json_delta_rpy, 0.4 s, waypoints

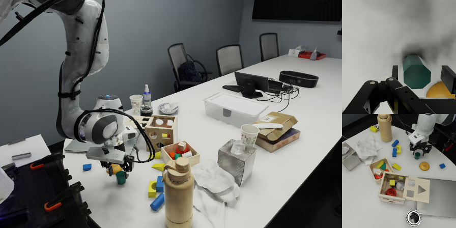R 385 6 40, -1 1 -100, -61 79 1, 64. Camera 126 -650 646, 57 69 -44, 77 -64 -1

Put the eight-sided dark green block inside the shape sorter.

{"arm": {"position": {"x": 6.2, "y": 0.6, "z": -4.3}, "rotation": {"roll": -0.7, "pitch": -0.2, "yaw": 0.6}}}
